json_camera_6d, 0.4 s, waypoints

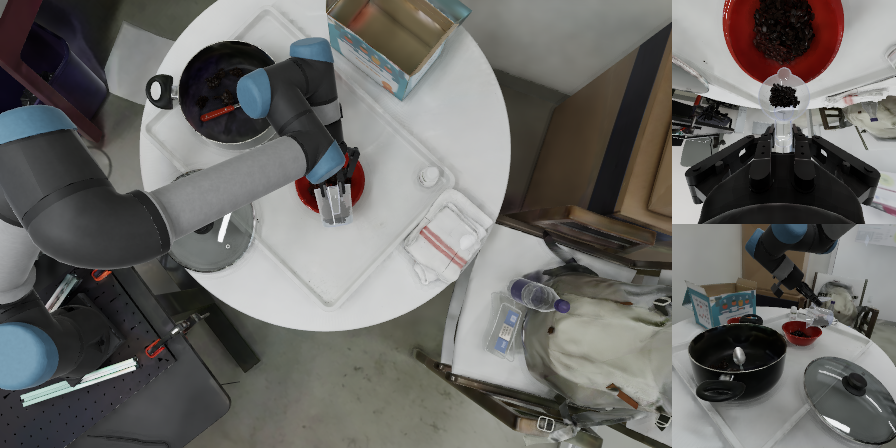R -7 -74 1097, 13 84 52, 99 -17 2, 23. Camera 1260, 0 -9 -100
{"arm": {"position": [-0.007, -0.074, 1.097], "rotation": [-0.101, -0.511, 0.853, 0.986, -0.167, 0.017], "gripper": 0.023}}

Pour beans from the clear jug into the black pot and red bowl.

{"arm": {"position": [-0.005, -0.072, 1.093], "rotation": [-0.100, -0.525, 0.845, 0.987, -0.162, 0.016], "gripper": 0.000}}
